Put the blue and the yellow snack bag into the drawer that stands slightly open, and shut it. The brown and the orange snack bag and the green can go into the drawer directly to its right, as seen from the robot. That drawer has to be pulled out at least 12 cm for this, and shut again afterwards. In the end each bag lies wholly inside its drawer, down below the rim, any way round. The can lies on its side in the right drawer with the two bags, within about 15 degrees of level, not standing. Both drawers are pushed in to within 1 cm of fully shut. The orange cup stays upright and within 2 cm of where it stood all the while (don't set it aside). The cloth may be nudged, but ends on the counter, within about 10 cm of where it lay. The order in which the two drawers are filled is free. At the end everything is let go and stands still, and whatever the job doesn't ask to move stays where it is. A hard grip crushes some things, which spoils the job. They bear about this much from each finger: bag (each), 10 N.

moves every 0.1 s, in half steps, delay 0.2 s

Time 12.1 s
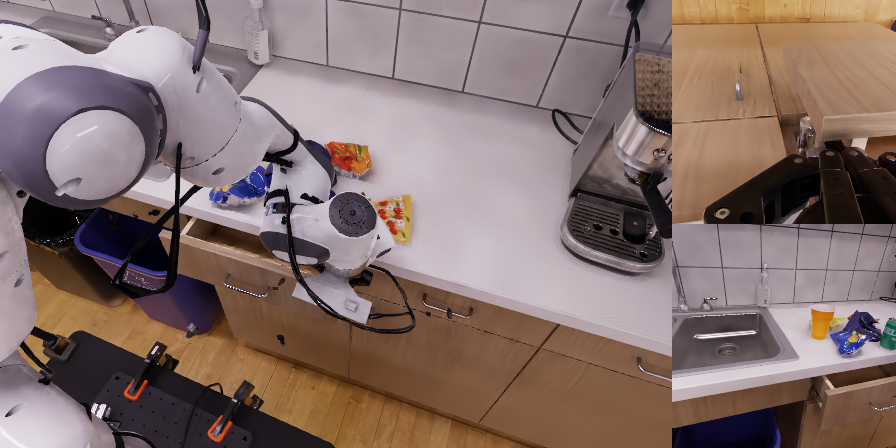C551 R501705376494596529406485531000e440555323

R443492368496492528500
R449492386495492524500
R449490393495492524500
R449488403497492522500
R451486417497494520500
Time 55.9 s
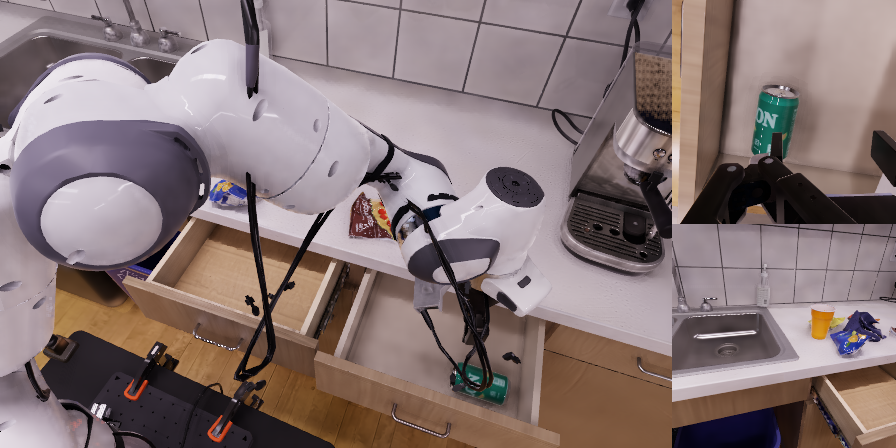C551 R558683341506600501514499599067e454559315

R518500491
R517502493
R514506495
R510508497
R506508501
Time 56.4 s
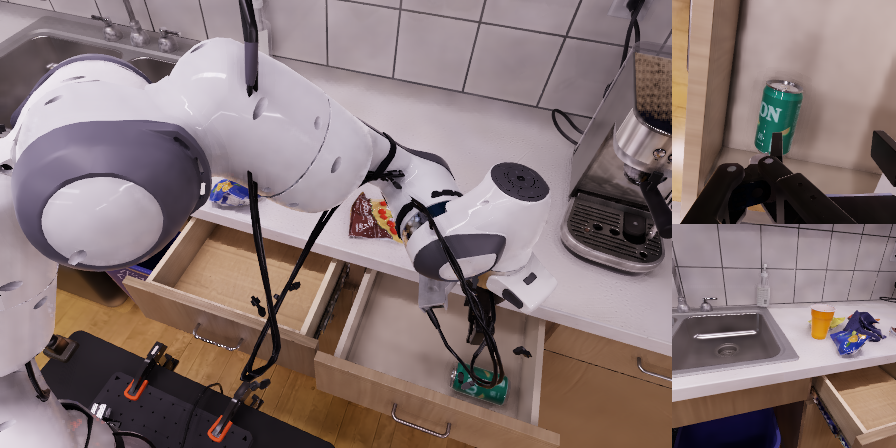C551 R559682339506600498513501599067e455559315

R503504500
hold
hold
R498496501
R496498501
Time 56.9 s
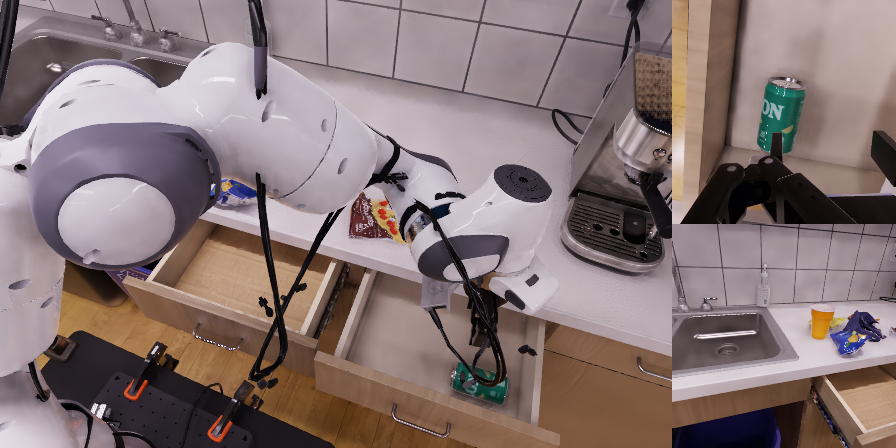C551 R560683339506600497514502599067e456560316

R496498501
R496498501
R496498501
R496498501
R496498501
R492498503e496496495
R482502516507500502500e494492495
R465504533512500506500e490490493
R443508554520500510500e485484489
R418508575531502515500e479478485
R397506590537502517500e473470480
R378498601543500521500e468464474
R363490610545500521500e462460468
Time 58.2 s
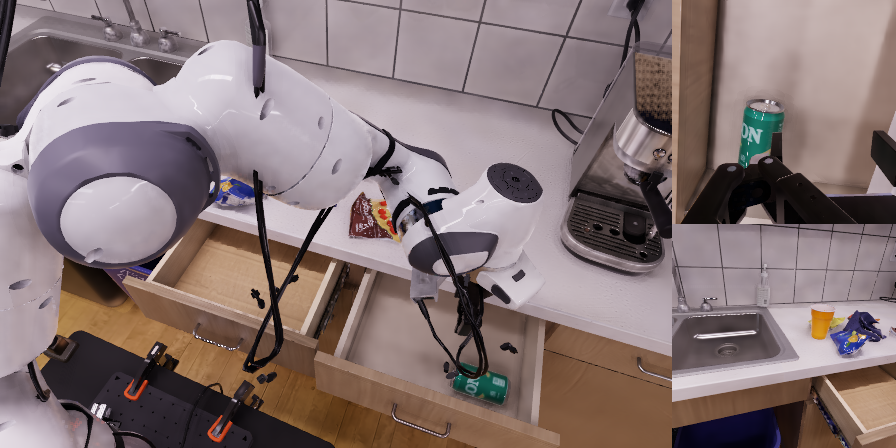C551 R552686349500600507517493598067e454559315

R352482616549500523500e458458466
R340474617551502522500e451454464
R332466613553504521500e447454462
R328460606551504522500e443454460
R327454595550506521500e439454458
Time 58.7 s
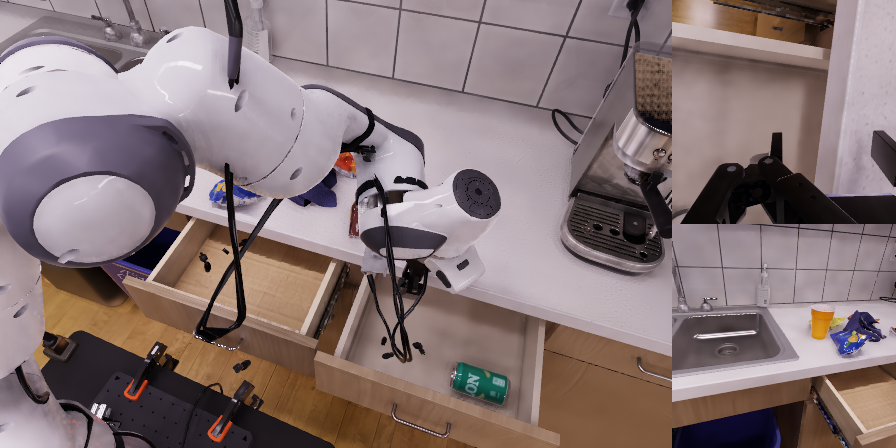C551 R527684375485592536522468592067e449554313

R328450584546508519500e436454457
R330448570545510517500e434456457
R335450556541512515500e431458456
R344454540537514513500e428460456
R355458525532514509500e426464457
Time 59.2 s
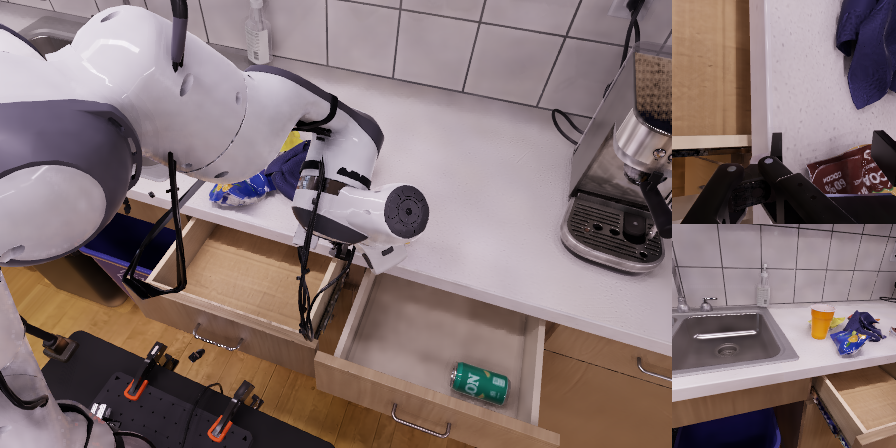C551 R495676396474574562533447578067e440548308

R365464509528516507500e426466457
R379472497524518505500e428470459
R392478488520518503500e429474460
R405486478516518501500e433476462
R417492471512516499500e435480466
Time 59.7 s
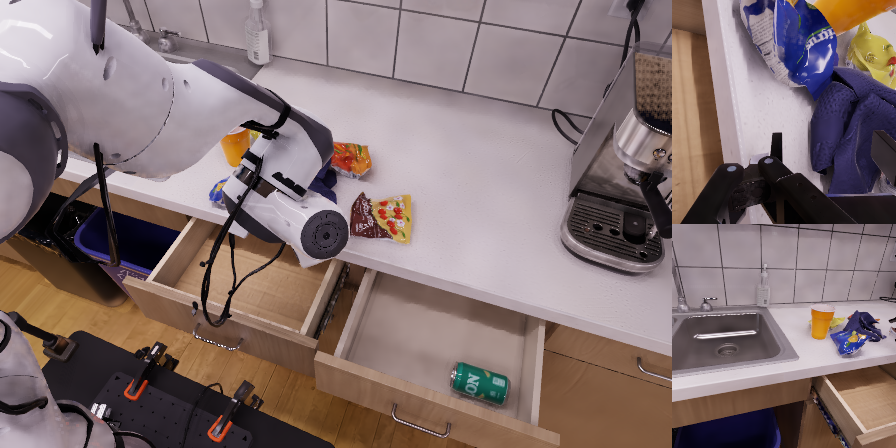C551 R469669405474559577544437563067e429543304

R428496469509516498500e439484468
R441498467506516498500e443486470
R457502465504514495500e451488474
R476504463501514494500e458490476
R491506464501512494500e467494482
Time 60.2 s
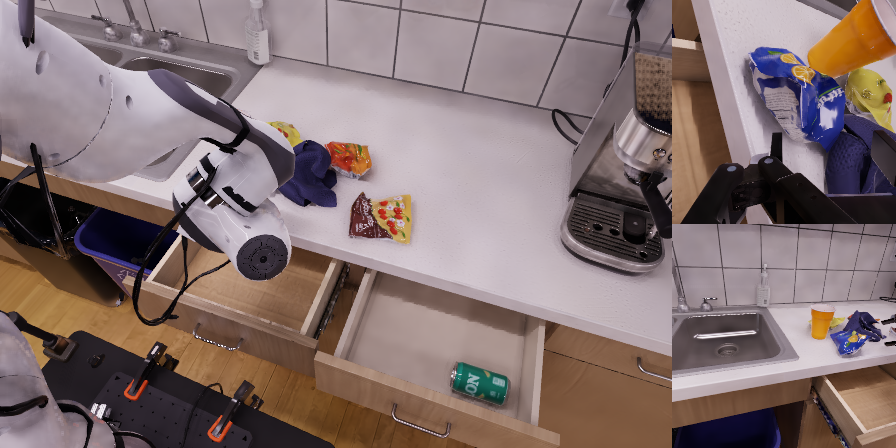C551 R454668404478553582550434556067e421541300

R502506469500510493500e477496485
R507508472498508494500
R508508477498506494500
R508508477499506496500
R508508477499506496500
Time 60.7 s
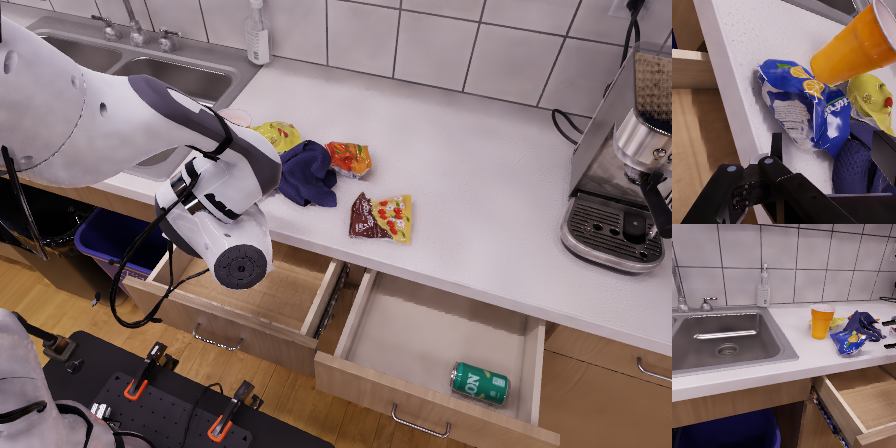C551 R452668403480552583551433554067e418540298

R507506480499506496500
R505504486
R502500493
hold
hold
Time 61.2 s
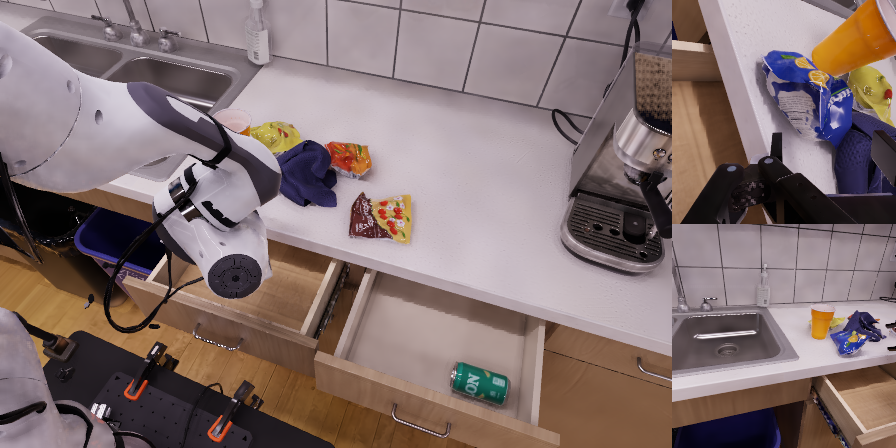C551 R453669400483552584551432552067e417540298

hold
R500504500
R500504500
R498504501
R498504501
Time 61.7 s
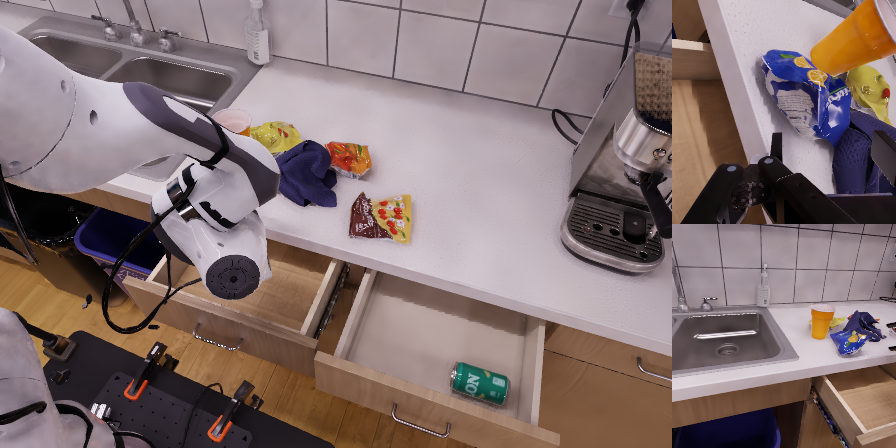C551 R453668400484552584551432552067e416540297

R498502504
R500502503
hold
R496508515498500501463
R493516528498500501463
R491522539498500501466
R491526546500498500475
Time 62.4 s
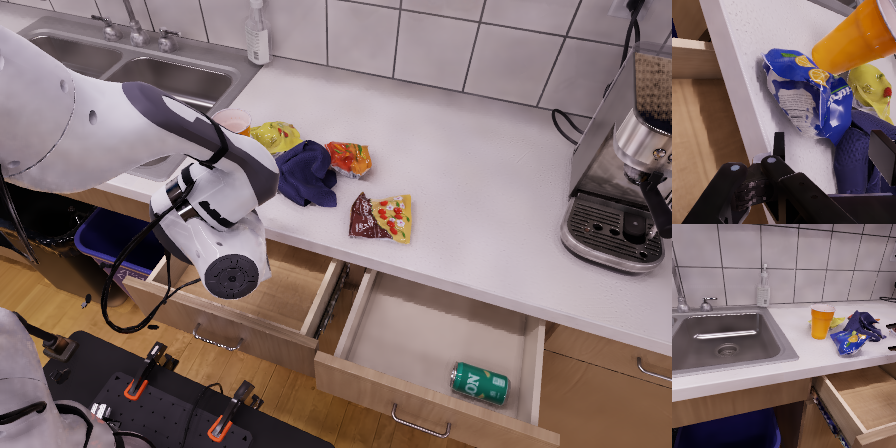C551 R452669400484553584552432552055e417540298

R497524540500498500484
R502526536500498500493
R505524534
R504522532
R503518528
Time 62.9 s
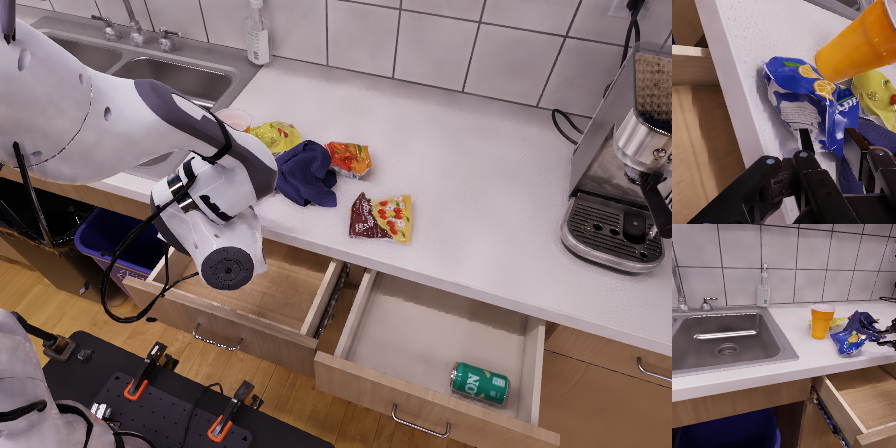C551 R450671404484553583551432553029e420541301

R502518526
R503518528
R503518528
R503518528
R503516525
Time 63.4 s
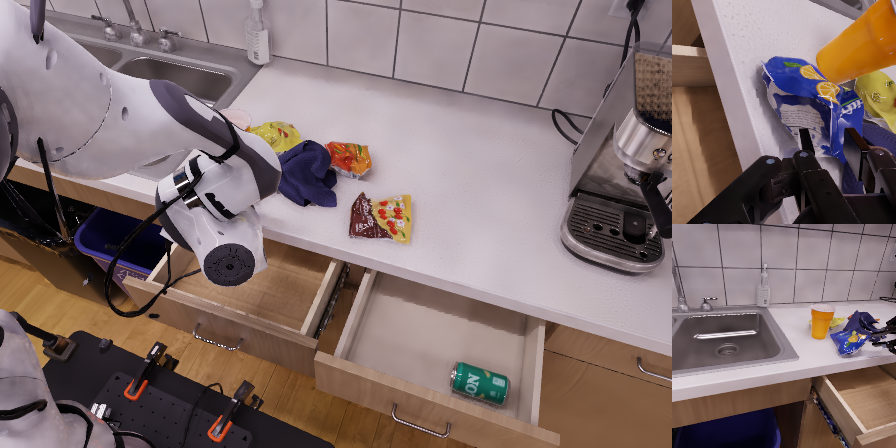C551 R450673407484553584551432553029e423542303

R504514519
R506512515
R505510514
R507508512
R505508511
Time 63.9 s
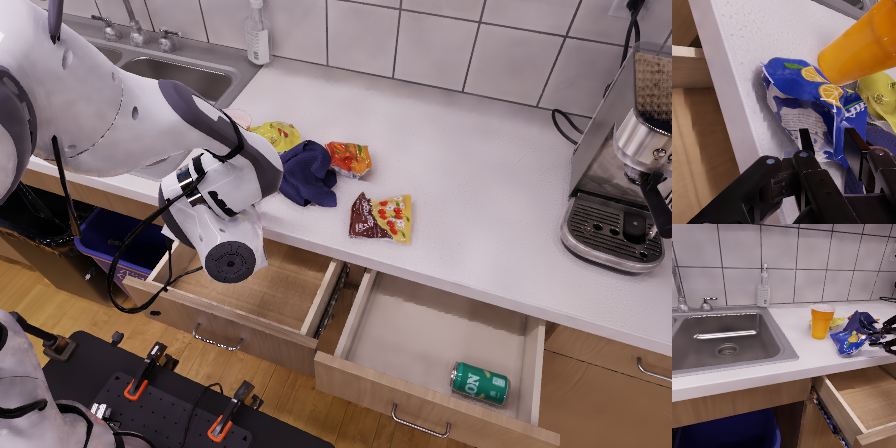C551 R449674409484553583551432553029e425543305

R505506511
R503506508
R502504503
hold
hold
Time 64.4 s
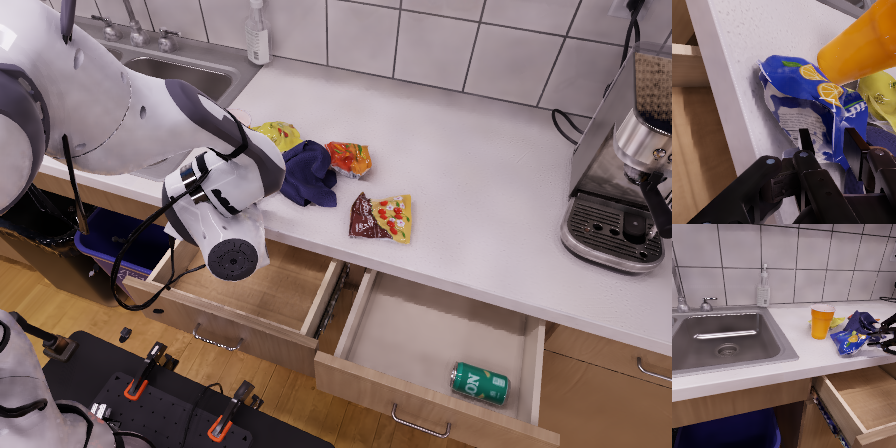C551 R450675411483553583551432553029e426543306

hold
R502498499
R502498499
hold
hold
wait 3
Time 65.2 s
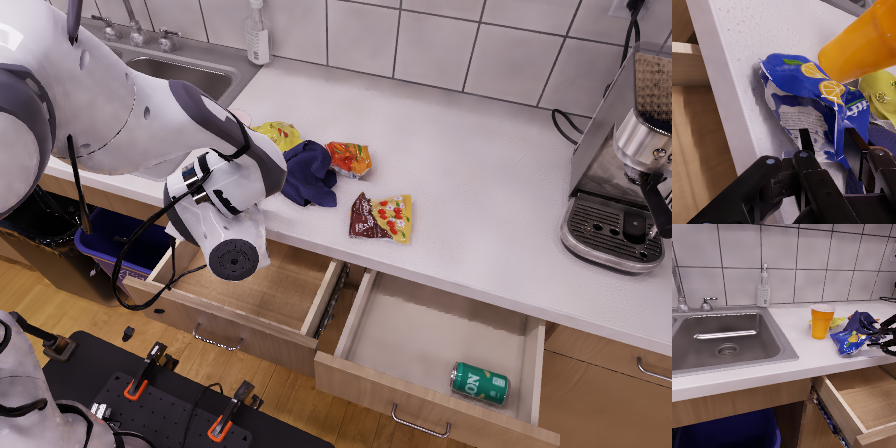C551 R450675411484553583551432553029e427543307

R500496500500500500490
R500496500500500500490
R500496500500500500493
R499498498
R499498498
R500498497
R500498497
R499498498
R499498498
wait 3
R500490493
R501484487
R500478483
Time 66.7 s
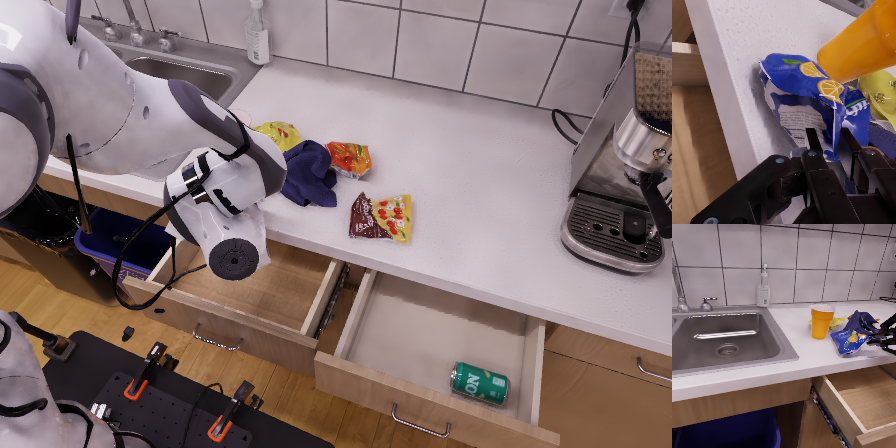C551 R450675411484553583551432553020e426543306

R498474477
R497472472500498500500
R497474472499494496500
R498468467501490492500
R500464463502488489500
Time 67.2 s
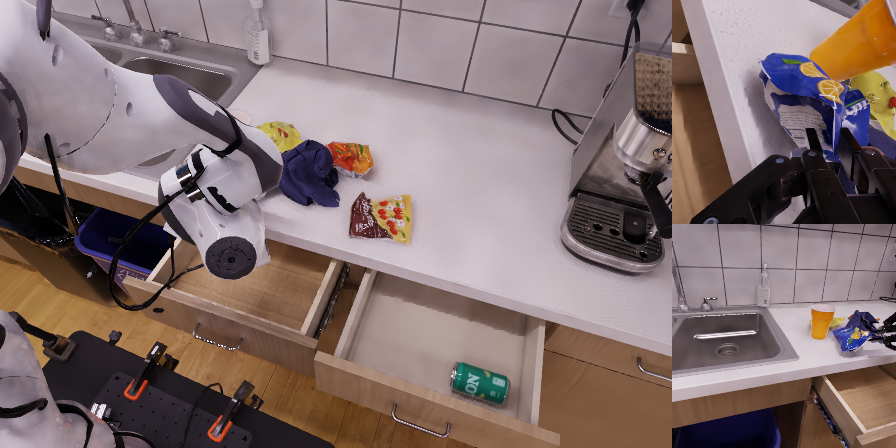C551 R451671409485553584549430553020e422542303

R500460460502486486500
R499458458504486485500
R497460462505488486500
R496466464505488489500
R493476473505490494500
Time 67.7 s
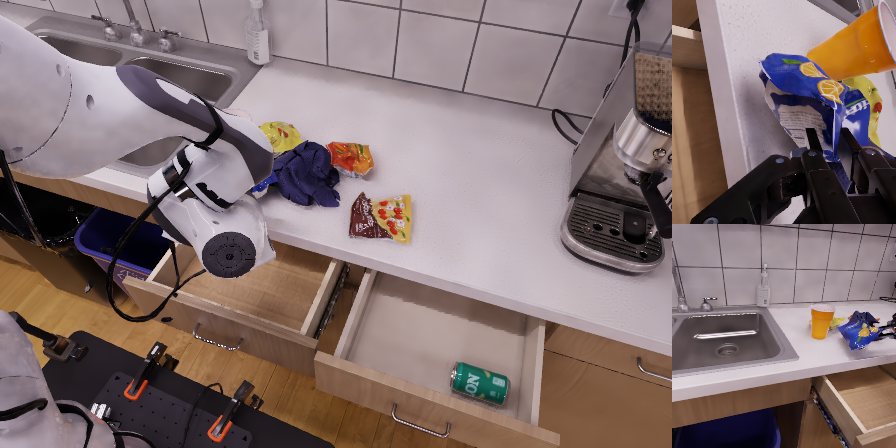C551 R453665404486554583537425555020e415540297

R493486480503492498500
R491494487504494502500
R490500490502494503500
R491502492504494505500
R492502493504494505500
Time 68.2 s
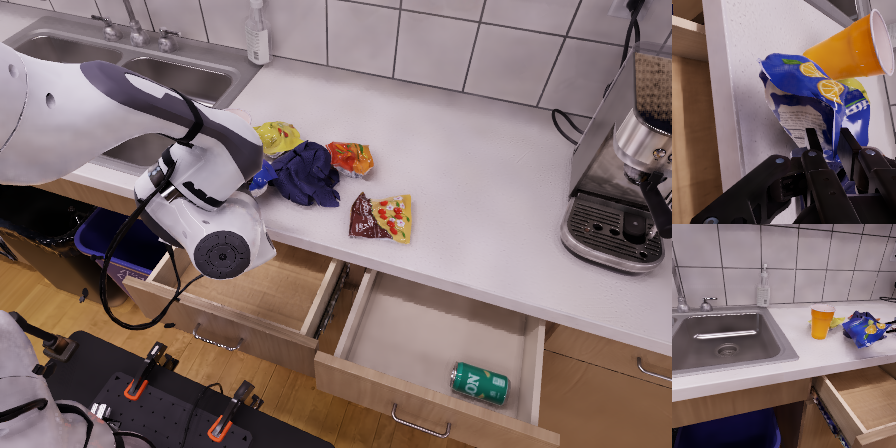C551 R453662402487554583532423555020e410539293

R495502494
R499500496
hold
hold
hold
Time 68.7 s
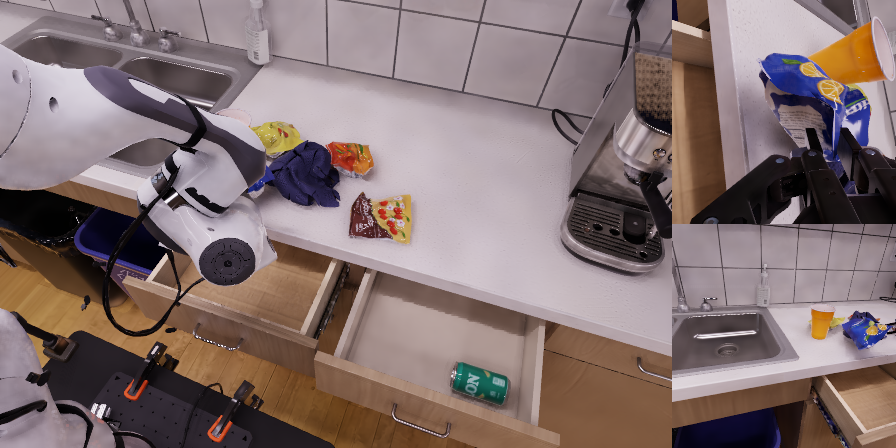C551 R452662400484553583532423555020e411539293

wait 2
R499500496499496498500
R498500491499490496500
R498500484500482493500
R499500476501478492500
R500500466502470489500
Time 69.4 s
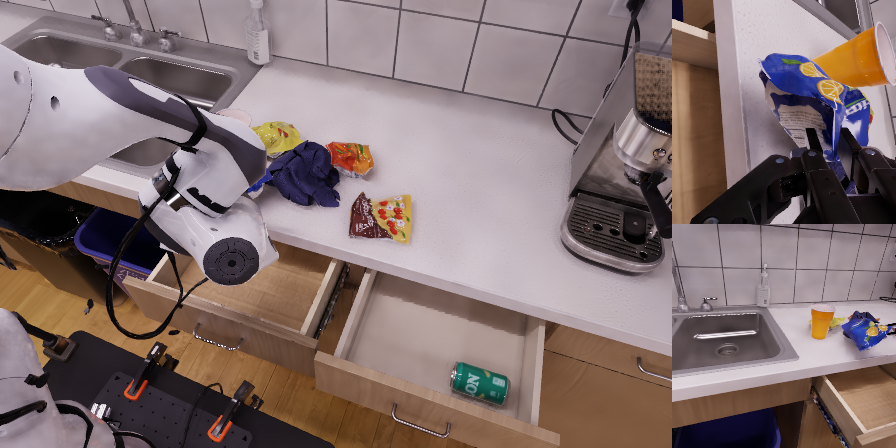C551 R451662400480553582528423557020e411539293

R498500460502466486500
R498500457504460482500
R497500455505456479500
R497502455506454478500
R497500455506452478500
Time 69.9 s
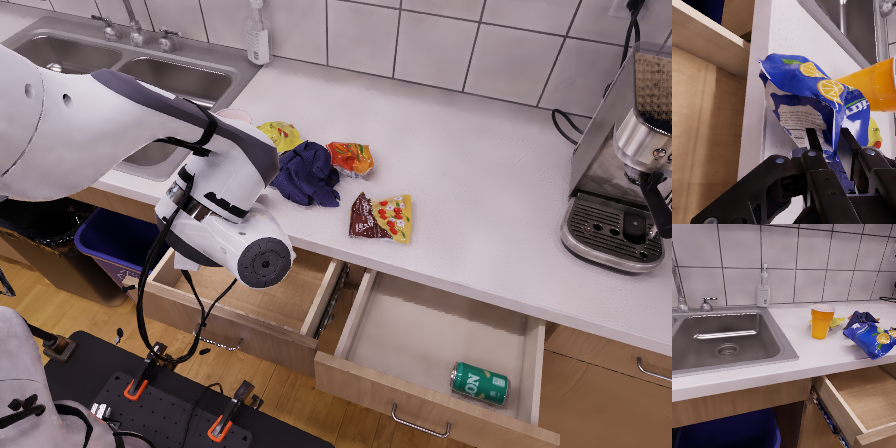C551 R450663392465556576510422562020e412539292

R499500458506452478500
R503498463508452477500
R504506472508452477500
R505514479509452478500
R503538490510452480500
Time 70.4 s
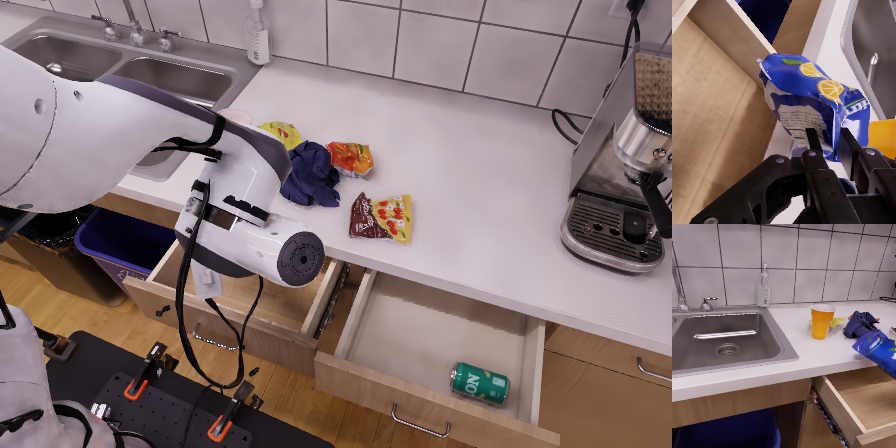C551 R448664381451561562482423561020e414539292

R501560502510452483500
R499582513509452486500
R500598520509452488500
R497608527508450487500
R498616531508450484500
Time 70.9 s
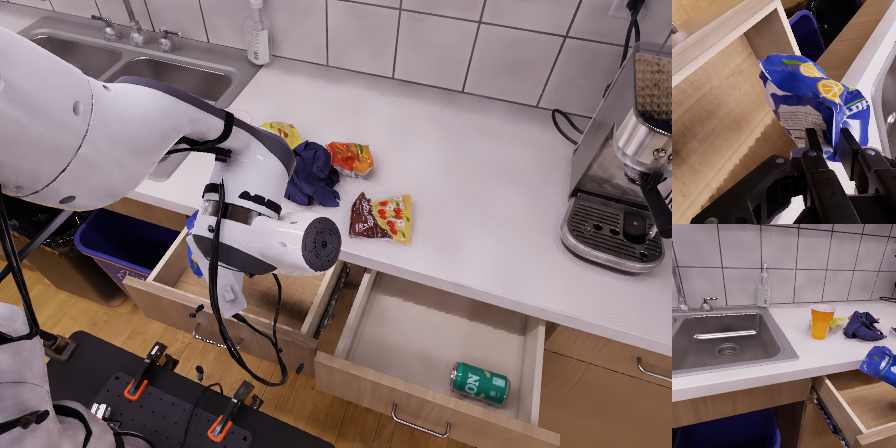C551 R445672376441565548458425551020e421540296

R498614534508452484500
R499610536508456484500
R500594534509462486500
R505590526507464485500
R501586514503474488500
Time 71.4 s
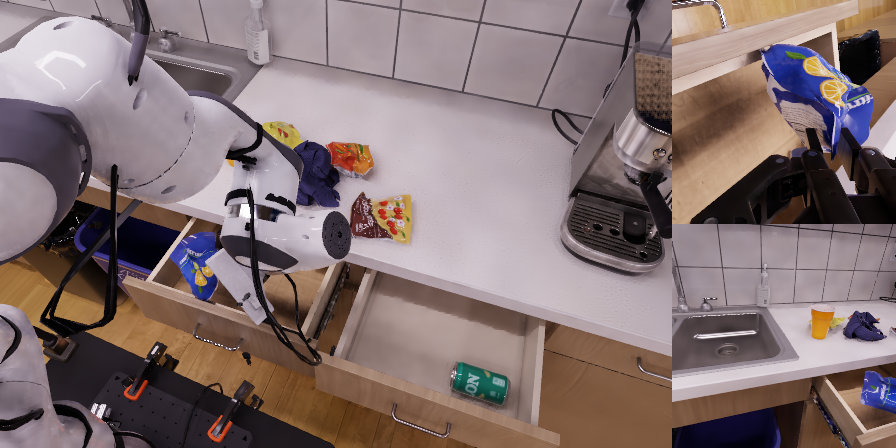C551 R443686377434567534444426538020e435545305

R499584508500484493500
R499580506496492495500
R500576503495498496500
R501570504493502498500
R503566508492504499500
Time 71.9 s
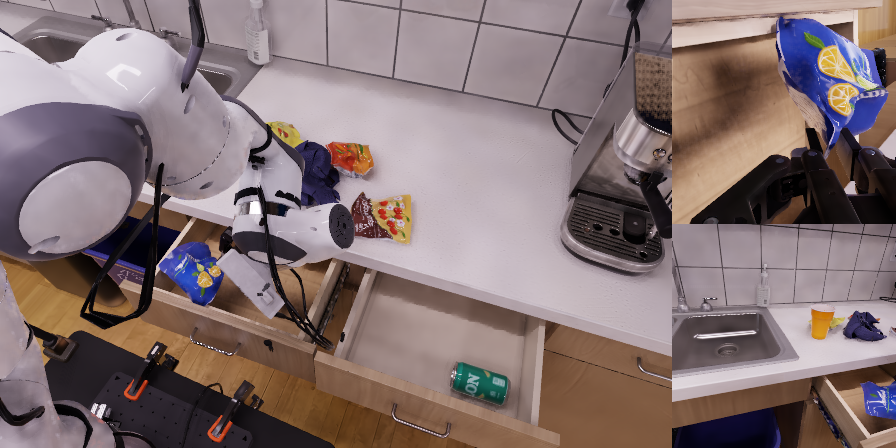C551 R443693380432568528441427533020e443550310

R504562509490506500500
R505558511490508500500
R505556514490508500500
R505556514491510502500
R505556514491510502500
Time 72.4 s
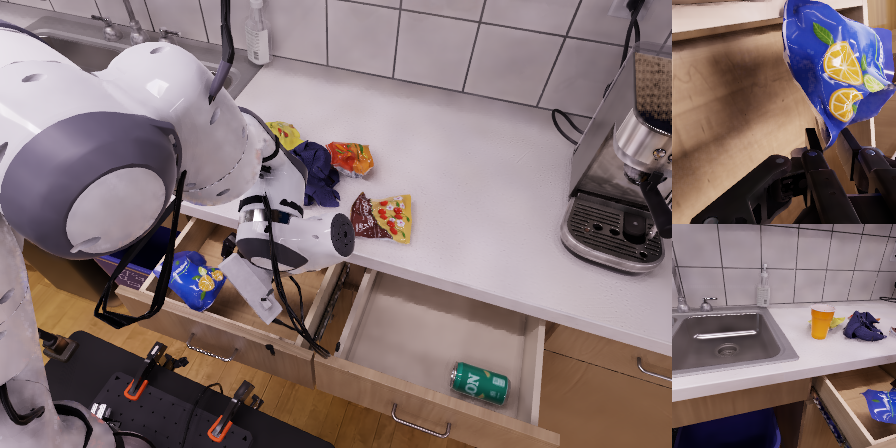C551 R443698380431567528445427540019e447553313

R505556514491510502500
R503554515491512502500
R503554515491512502500
R502554516491512502500
R502554516490512503500
